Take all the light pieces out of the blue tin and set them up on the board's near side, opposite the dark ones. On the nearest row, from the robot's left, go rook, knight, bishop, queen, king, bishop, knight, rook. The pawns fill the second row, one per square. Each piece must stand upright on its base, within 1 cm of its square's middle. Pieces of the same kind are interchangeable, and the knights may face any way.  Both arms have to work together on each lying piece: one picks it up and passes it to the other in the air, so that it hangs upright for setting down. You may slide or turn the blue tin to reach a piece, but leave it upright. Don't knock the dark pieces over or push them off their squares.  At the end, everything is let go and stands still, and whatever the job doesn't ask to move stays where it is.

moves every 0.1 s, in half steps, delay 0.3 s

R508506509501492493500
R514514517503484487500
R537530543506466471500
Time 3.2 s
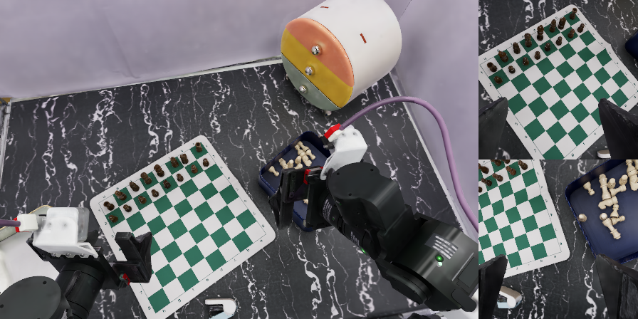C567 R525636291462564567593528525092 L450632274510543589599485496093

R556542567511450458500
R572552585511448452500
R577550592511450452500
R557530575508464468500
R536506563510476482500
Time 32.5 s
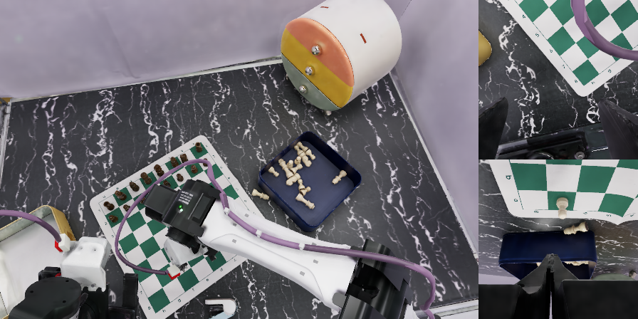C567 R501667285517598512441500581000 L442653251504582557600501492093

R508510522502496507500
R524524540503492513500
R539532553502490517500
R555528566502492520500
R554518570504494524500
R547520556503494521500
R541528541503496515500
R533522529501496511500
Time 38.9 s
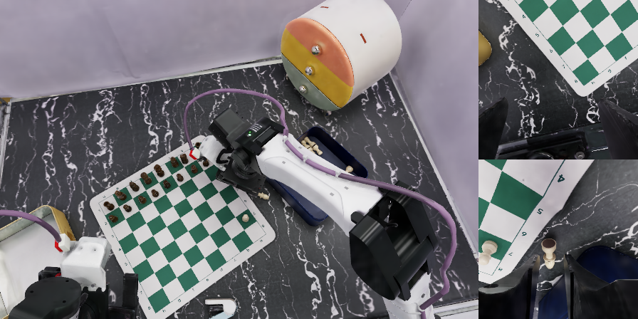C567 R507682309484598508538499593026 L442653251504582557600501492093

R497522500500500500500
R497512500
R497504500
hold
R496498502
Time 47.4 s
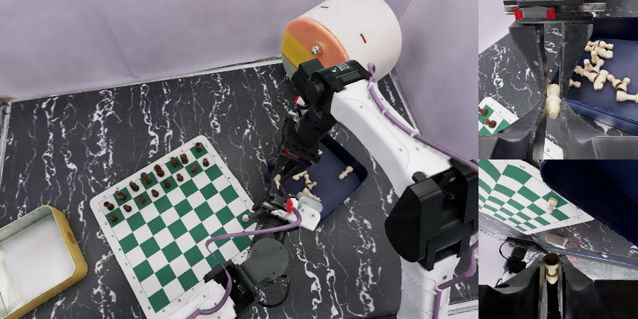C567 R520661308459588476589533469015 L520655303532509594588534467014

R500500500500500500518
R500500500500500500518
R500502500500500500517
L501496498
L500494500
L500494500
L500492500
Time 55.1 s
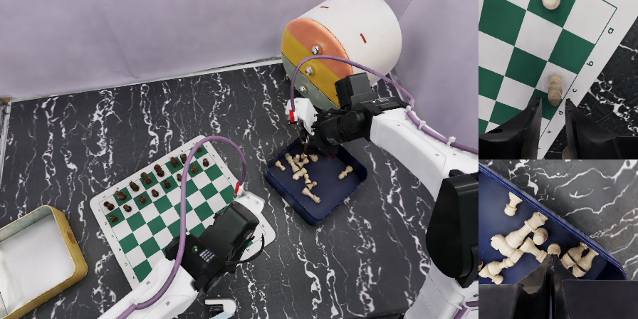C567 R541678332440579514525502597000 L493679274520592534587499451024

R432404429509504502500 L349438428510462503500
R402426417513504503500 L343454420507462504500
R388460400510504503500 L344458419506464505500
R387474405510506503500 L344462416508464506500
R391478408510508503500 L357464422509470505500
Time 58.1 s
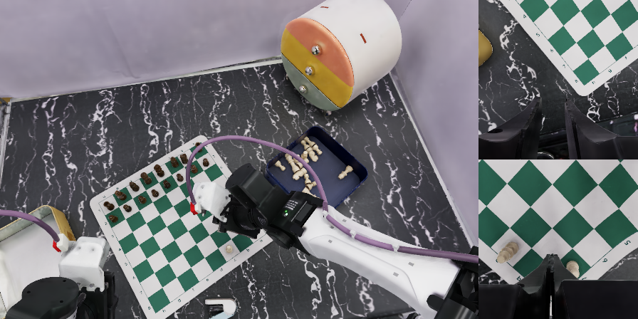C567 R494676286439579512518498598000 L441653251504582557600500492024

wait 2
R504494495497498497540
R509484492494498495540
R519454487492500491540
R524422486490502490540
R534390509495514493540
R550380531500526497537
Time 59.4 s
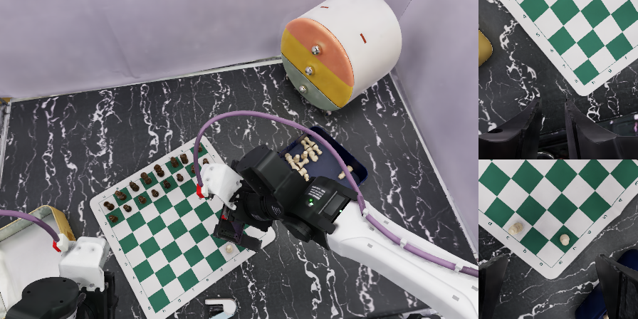C567 R502659289443580518529499596091 L441653251504582557600500492024

R657478574501578506500
R643478571504570508500
R633480568507564511500
R600484551508548509500
R572490538506534508500
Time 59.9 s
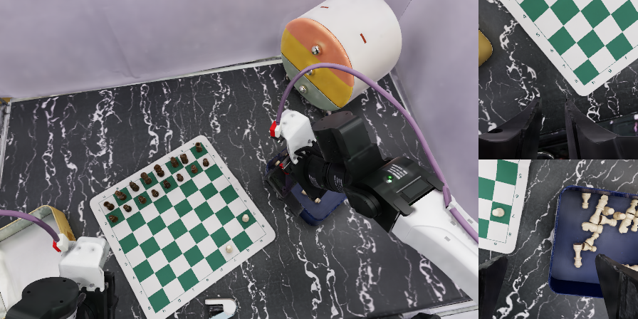C567 R530650305456578545570498571091 L441653251504582557600500492024

R539494522505518504500
R521496515503510503500
R511498512502506501500
R510498510
R510498510
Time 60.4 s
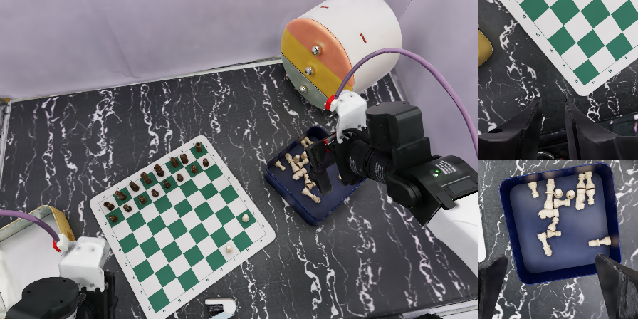C567 R546648312466575557586500551091 L441653251504582557600500492024

R510498510
R508500509
R505500507
R502500504
hold
hold
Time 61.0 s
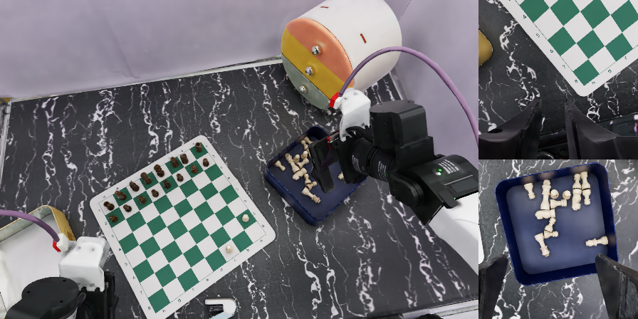C567 R547648312467574558587500550091 L441653251504582557600500492024

hold
R500508500499492492460
R500512500497484485460
R499522504493464468460
R496532507490444453466
R491536514488426446471
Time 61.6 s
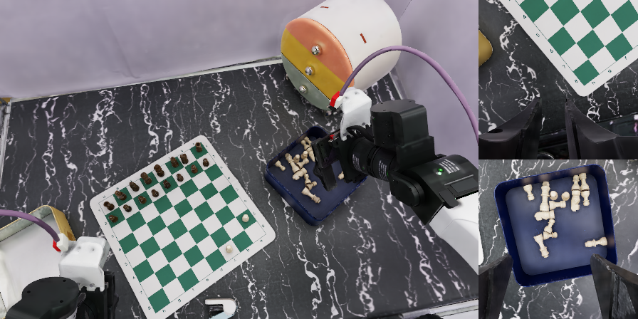C567 R547648313467574558586499550053 L441653251504582557600500492024

R491536511486414442484
R486536507485408446500
R486534507483406448500
R483536504481402454500
R482536503477400458500
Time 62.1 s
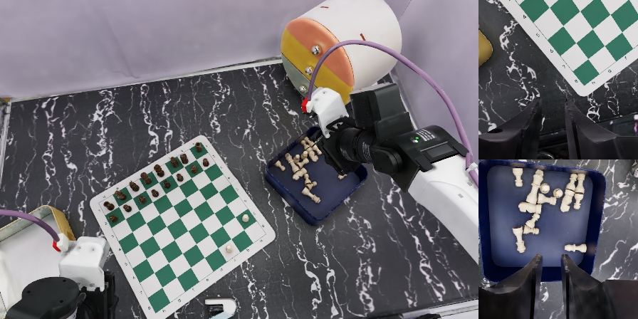C567 R547653318471584545566484573020 L441653251504582557600500492024

R480536499475398464500
R481538495474398468500
R479536491472396474500
R477536487468396479500
R472536500473400486500
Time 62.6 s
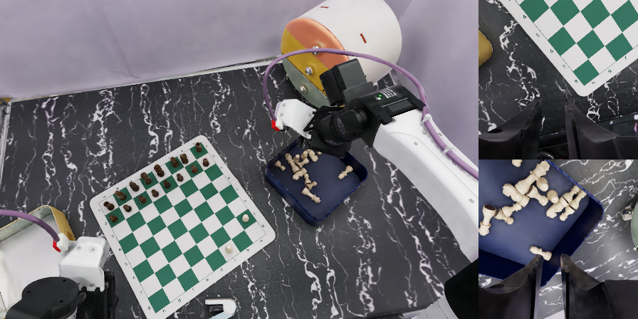C567 R546659326476594525516478596020 L441653251504582557600500492024

R468540510476406491500
R476550498477432494500
R483556486474454497500
R491554470476472498500
R491542470480482499500
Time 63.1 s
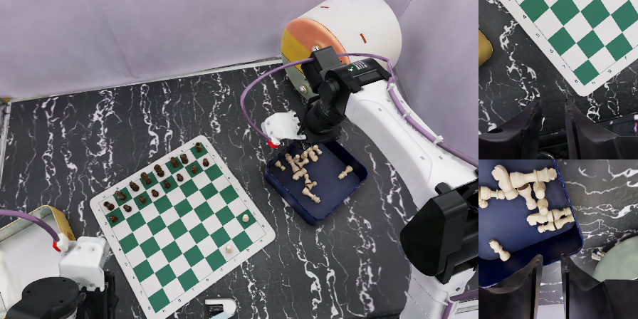C567 R543665334480598506464486592020 L441653251504582557600500492024

R490524471486486501500
R490518471486490501500
R491518470486492501500
R490516468486492501500
R490516468484492500500
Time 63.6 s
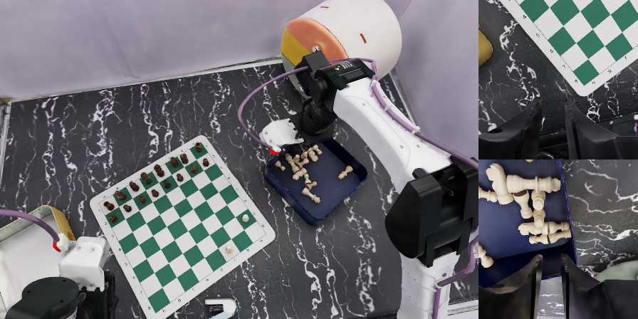C567 R542671335482598500452492587020 L441653251504582557600500492024

R493516468483492502500
R494514472486494501500
R495512475487496500500
R497508482492498501500
R497506487493498499500
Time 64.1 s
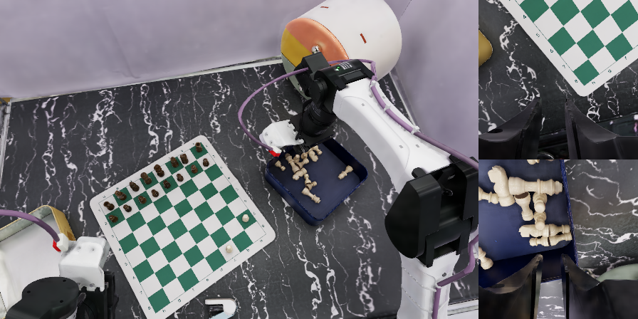C567 R542672335481598498451492587020 L441653251504582557600500492024

R496504492
R498502496
hold
R499494504
R499494507
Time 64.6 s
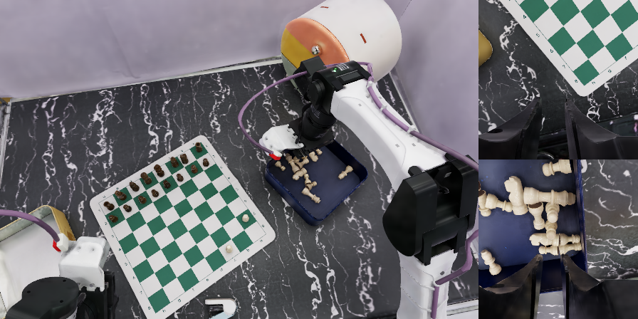C567 R541674331481598491449498586020 L441653251504582557600500492024

R499494507
R499494507
R499494507
R501494506
R501496506
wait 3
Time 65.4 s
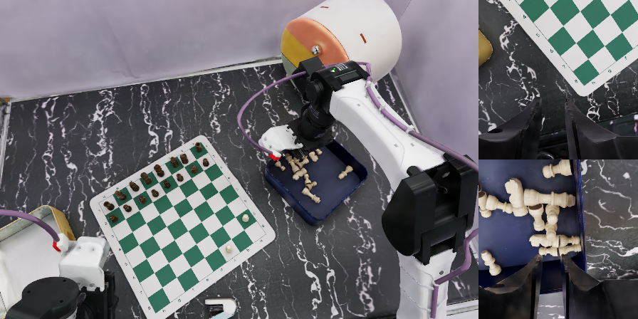C567 R541674332481598492449497586020 L441653251504582557600500492024

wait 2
R500510503
R497520503
R498530499
R499540494497500497500
R502538491
R501528493
R499522494
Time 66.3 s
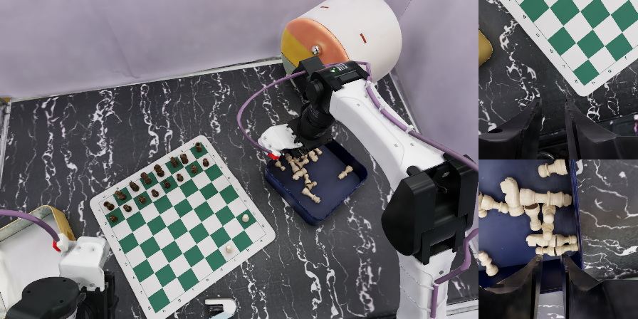C567 R541674332480598493449496586020 L441653251504582557600500492024

R501518493
R501518493
R501516493
R500512497
R499512502
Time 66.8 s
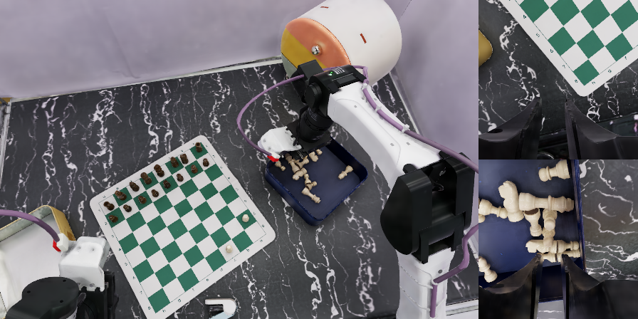C567 R541677332481598491449498586020 L441653251504582557600500492024

R499518504503502500500
R501524506
R502524501
R502516501500502500500
R500506503
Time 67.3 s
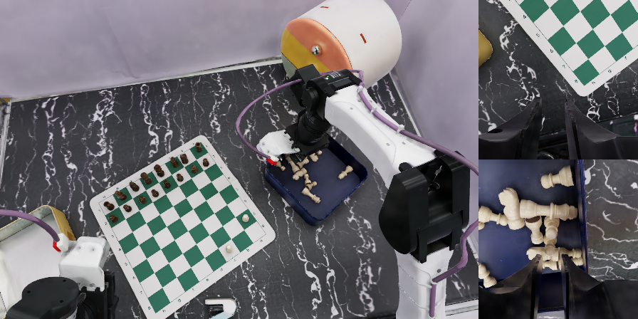C567 R540680331481598491449498586020 L441653251504582557600500492024

hold
hold
R500498503
R500496503
R500496503
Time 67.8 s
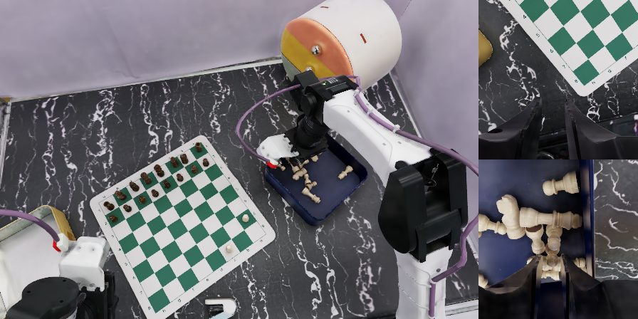C567 R541683331481598490449499586020 L441653251504582557600500492024

R500496503
R500496503
R500496503
R500496503
R500496503
R500496503
R500496503
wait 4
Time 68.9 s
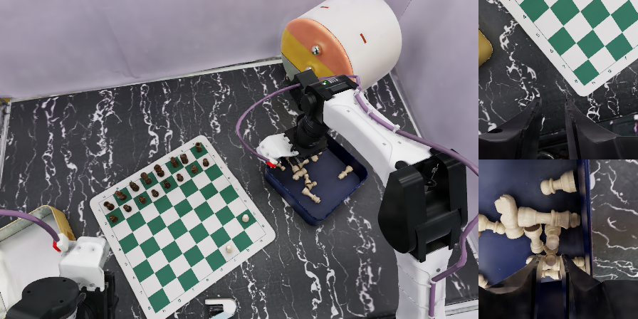C567 R540683331481598491449498586020 L441653251504582557600500492024

R501500498500500500480
R501500498500500500480
R501500498500500500488
R501500498500500500490
R501500498500500500490
R501500498500500500490
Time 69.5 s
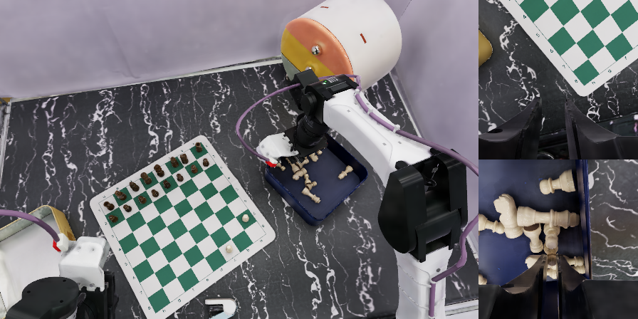C567 R540683331481598491449498586010 L441653251504582557600500492024

R504492495498500499490
R504482493495500496490
R508450484491500495490
R512420476487500494490
R504396483494500498490
R494386485502500501490
R470410457502504501490
R448430431500506500490
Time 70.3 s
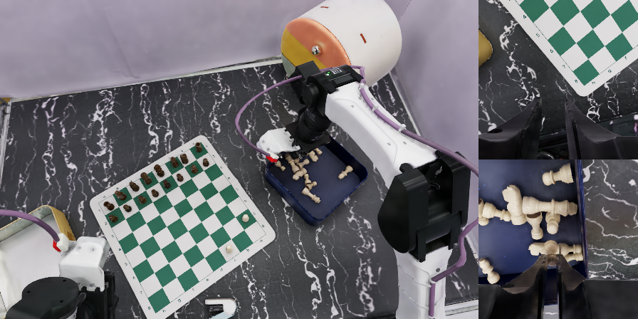C567 R540675331482598490449499586010 L441653251504582557600500492024

R408456404503508503490
R379470393508508506490
R372482385509510508490
R371490392511512509490
R376498393509514508490
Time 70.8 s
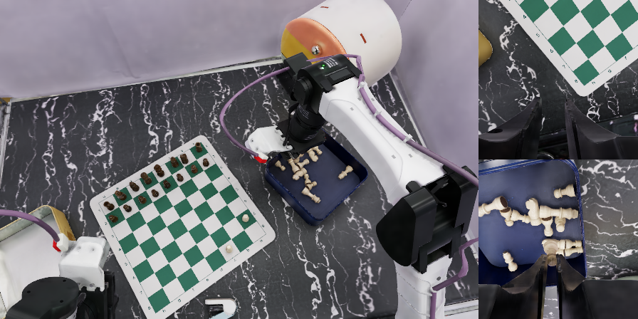C567 R532665322483598489450501587010 L441653251504582557600500492024

R380500394508514506490
R384504402508510509490
R387508407510506510490
R410522439511502515490
R428536464513500516490
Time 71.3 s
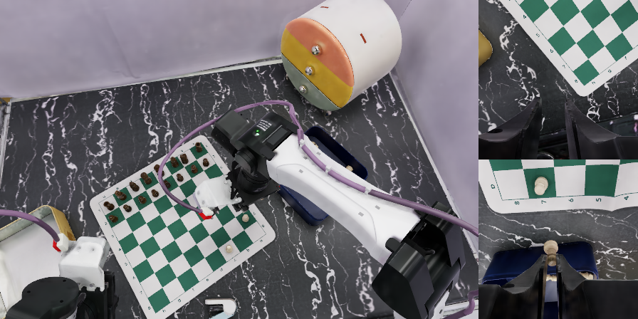C567 R508667297484598488450502586010 L441653251504582557600500492024

R465540486510502510490
R488534498506504505490
R495516506506504505490
R496506507505502504490
R494500508505502504490
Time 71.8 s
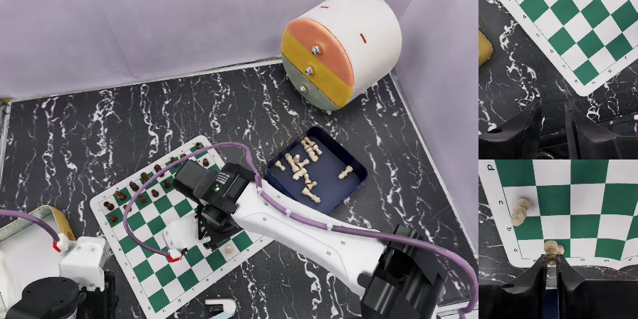C567 R495675284483598489448500585010 L441653251504582557600500492024

R495498506505500504490
R495496506505500504490
R495496506505500504490
R495498506
R497496503
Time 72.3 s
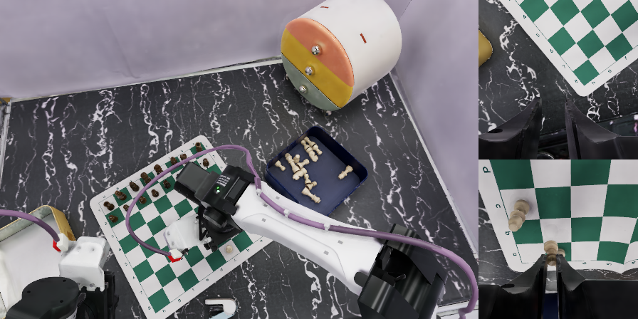C567 R495677284482598490449500586010 L441653251504582557600500492024

R499496502
R500496500
R500494500
R500494500
R500492500
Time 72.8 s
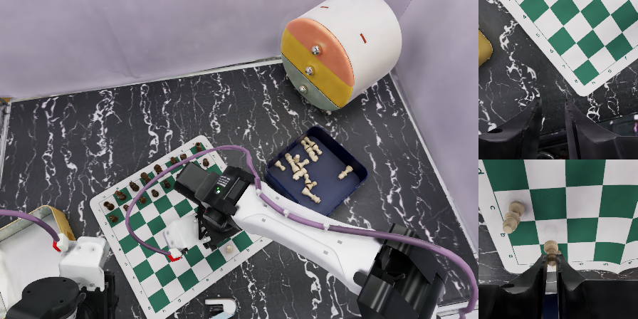C567 R495677285482598491449498586010 L441653251504582557600500492024

R497492500505500507490
R497492500510500510490
R497492500510500510490
R492490504508500509490
R484502507506500508490
R485516506503500505490
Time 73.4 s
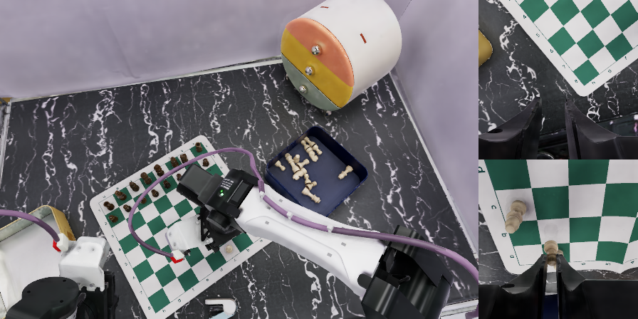C567 R496677284480598492449496586010 L441653251504582557600500492024

R492526501
R497532497498500499490
R497526497
R496518499
R496516499
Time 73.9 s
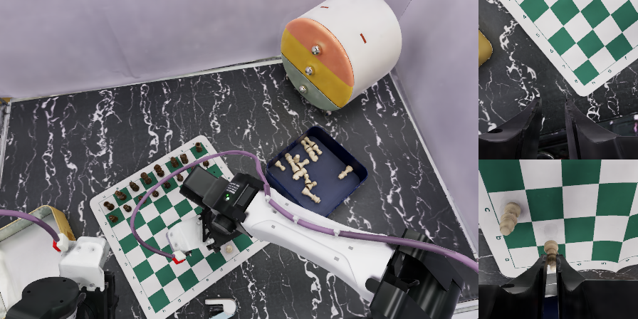C567 R495679285477597495449492586010 L441653251504582557600500492024

R497516497
R497518497
R497516497
R497520497
R496522499
R497518497
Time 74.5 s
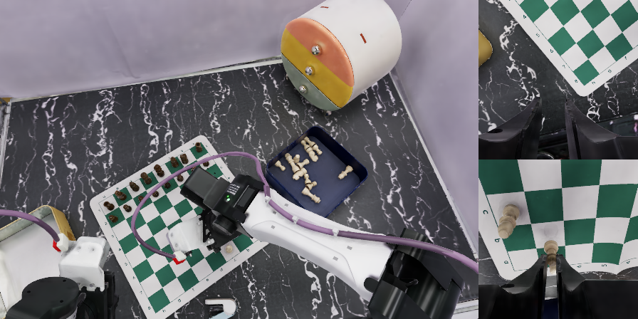C567 R495679285476597496450491586010 L441653251504582557600500492024

R498514499
R498508499
R501508496
R503506497
R503506497
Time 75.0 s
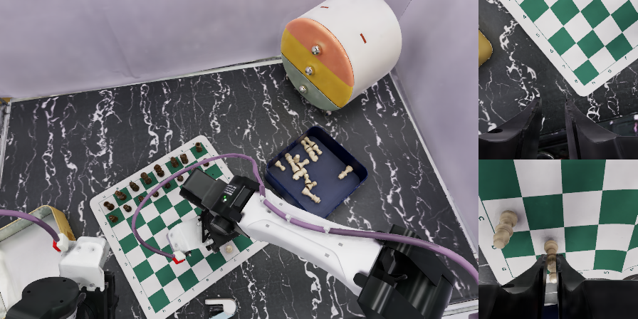C567 R495682285477597495450492586010 L441653251504582557600500492024

R504504495498500499514
R504504495498500499513
R504504495498500499512
R501502496
hold
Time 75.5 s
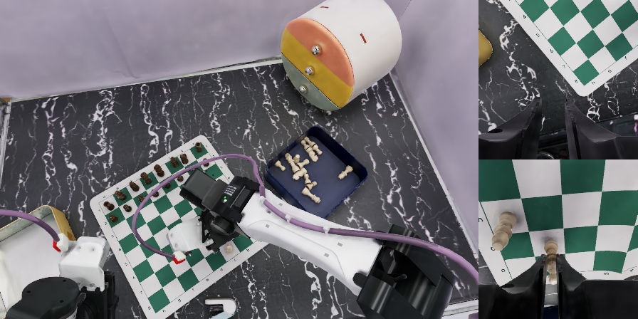C567 R494682285477597495450492586016 L441653251504582557600500492024

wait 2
R504488498500500497500
R505478497497500495500
R508448512498508499500
R507420529502514504500
R526410563507536516500
R551408589508556525500
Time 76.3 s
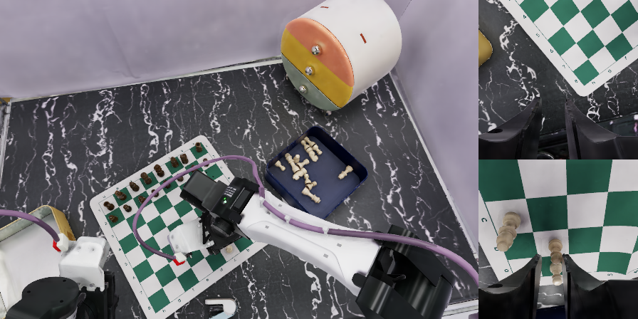C567 R495682284479598494450494586022 L441653251504582557600500492024

R583412620509576536500
R596414635509586546500
R597424634507586552500
R594432629501582555500
R589438625497578560500
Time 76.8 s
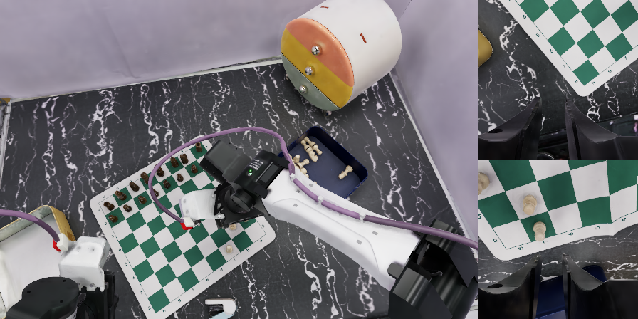C567 R504672296471596503475490596022 L441653251504582557600500492024

R590436623496574561500
R580454614502560554500
R569468605509548546500
R536502573510528532500
R509528549508514522500
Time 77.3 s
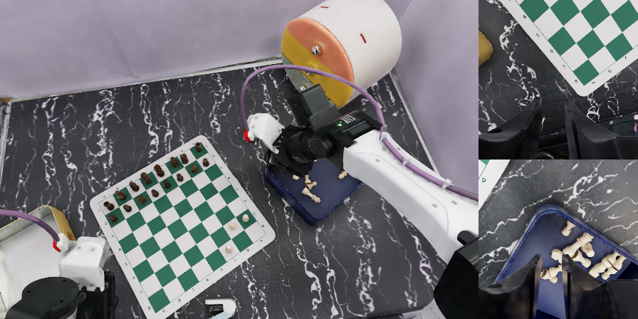C567 R527667320454586522533493594022 L441653251504582557600500492024

R494540523504502514500
R492544509499500507500
R494524508501498506500
R493502512505500507500
R494490516506500508500
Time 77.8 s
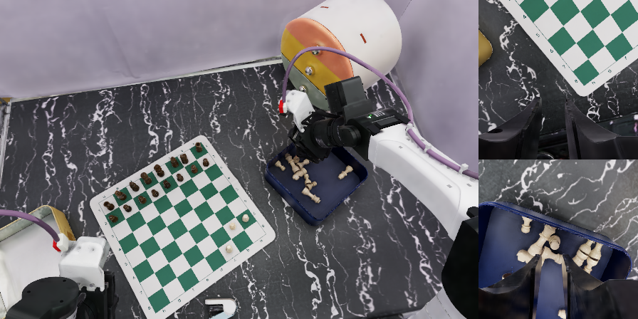C567 R536672329449580531550498587022 L441653251504582557600500492024

R496488515506500508500
R495490512505498507500
R497490510505498507500
R496492507503498505500
R498494506
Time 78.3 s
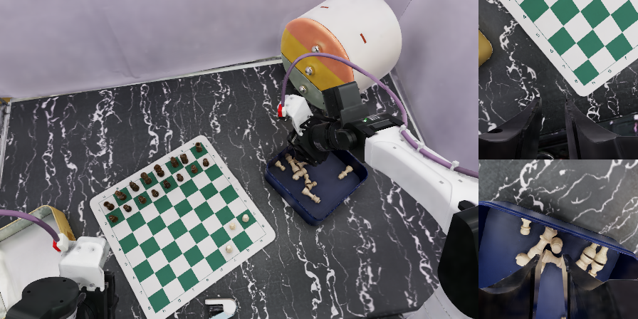C567 R535675329449580531550499587022 L441653251504582557600500492024

R502496504
R502496504
R505498504
R505498504
R503498503
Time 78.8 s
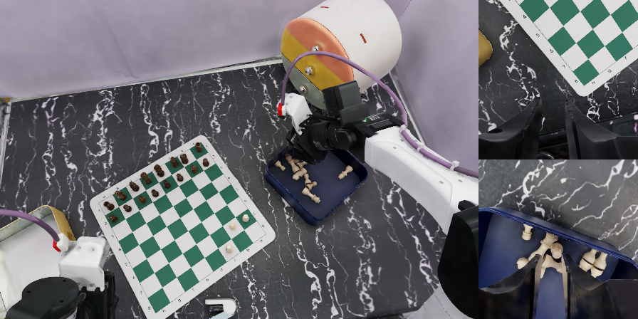C567 R534674330446578531549499587022 L441653251504582557600500492024

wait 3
R502504504
R502512507
R503520505
R506528505
R504524501
R504520498
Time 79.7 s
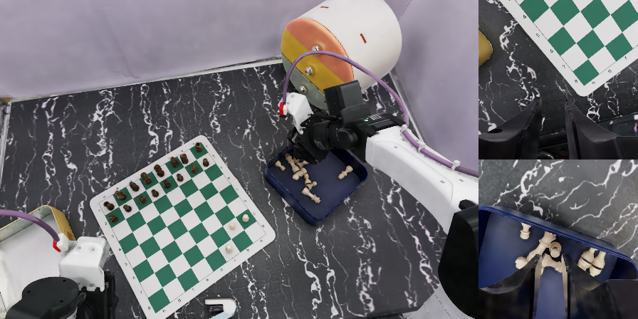C567 R535674330446578531549500587022 L441653251504582557600500492024

R503514497
R503512497
R501514496
R501514496
R501512496
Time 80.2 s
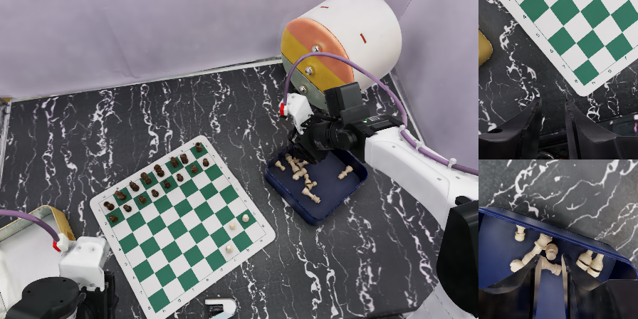C567 R535676331446578532550499587022 L441653251504582557600500492024

R503508497
R500506500
R500508503
R499516504
R499524504
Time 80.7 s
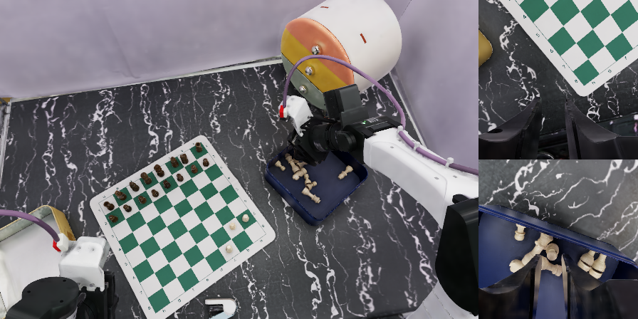C567 R535677331446578531549499587022 L441653251504582557600500492024

R500524500
R500522497
R498510499
hold
R499496504
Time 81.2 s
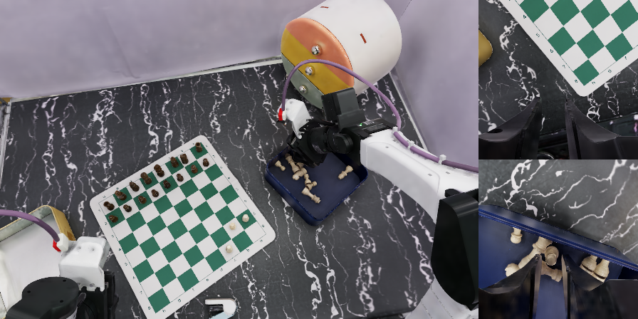C567 R535681330446579530549500587022 L441653251504582557600500492024

R499496502
R499498502
hold
hold
R500498500498500499477
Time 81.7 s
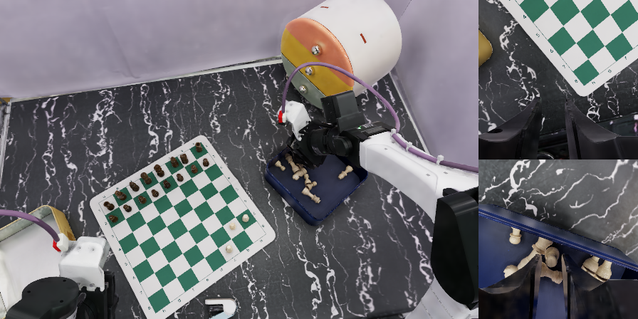C567 R535682330446578531549499587022 L441653251504582557600500492024

R500498500498500499477
R500498500498500499486
R500498500498500499490
R500498500498500499490
R500498500498500499490
R501492498
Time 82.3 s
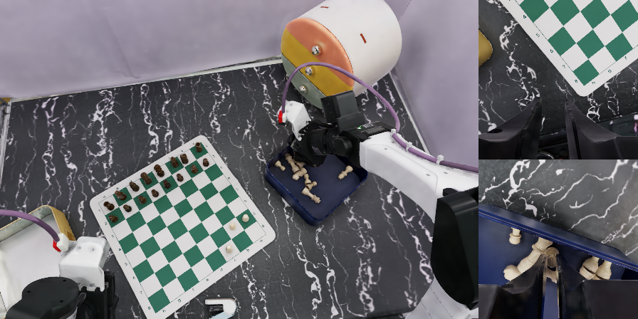C567 R535682330446578531549499587010 L441653251504582557600500492024

R500486497496500499490
R504460493493500496490
R503434490490500497490
R500398497498502499490
R496372499506502502490
R480378474507512501490
R465386451507520501490
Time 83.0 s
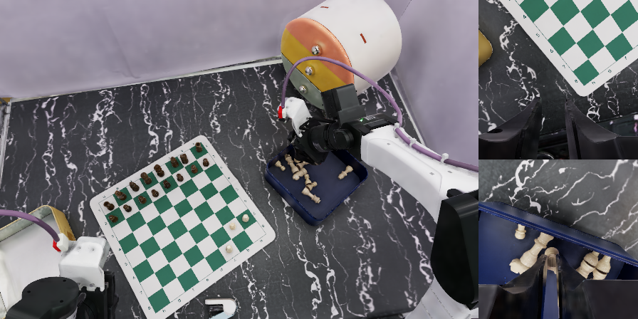C567 R535678330447580527549502587010 L441653251504582557600500492024

R433416430509532502490
R404450419509540505490
R394486403505544504490
R394500405506546505490
R400498408508548506490
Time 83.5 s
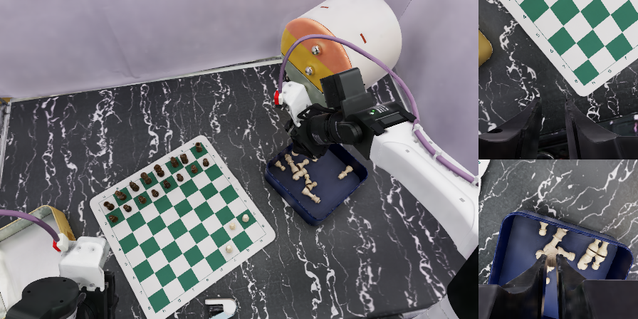C567 R529661324449579533554500584010 L441653251504582557600500492024

R403494410511548506490
R400486413512548510490
R399486415514548511490
R404498421513540513490
R409510428511530512490
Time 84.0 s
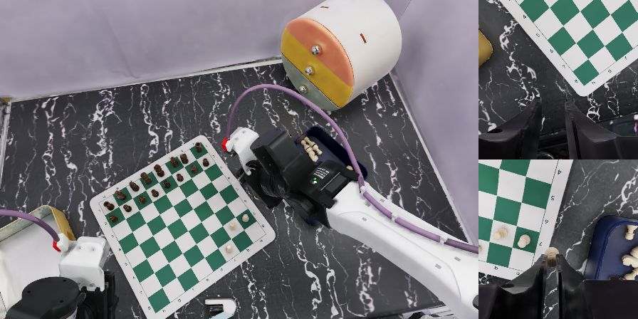C567 R507666300457582536566501575010 L441653251504582557600500492024

R431534459511522512490
R447552482512516510490
R475548503511514506490
R496544507509512502490
R502522510509512502490
